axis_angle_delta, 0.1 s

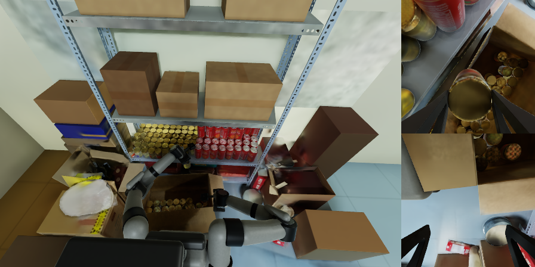R 300 -183 -10, 1 -1 -100, 100 0 1, 89. L 550 39 92, 22 -30 -93, -79 -62 1, 49. Camera -108 -69 1038, 70 1 -72, 4 -100 2

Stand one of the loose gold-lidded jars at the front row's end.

left position: 2.0 -0.3 0.3; rotation: -0.04 -0.07 1.00 5.9; gripper: 3.0
